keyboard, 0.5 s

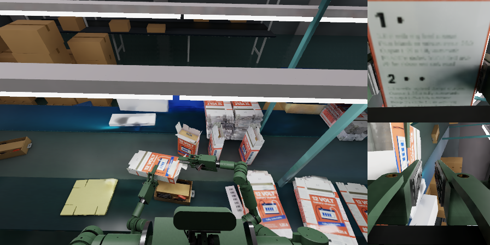R -1 883 532, -90 31 29, -28 -95 14, 17. L -158 1037 551, 29 5 95, -17 -98 11, 68. Camera 1292, 1 72 69, 100 -1 0

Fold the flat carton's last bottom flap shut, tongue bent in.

R> d26 f54 s12 k1 l1 z2 L> r2 i1 j2 x11
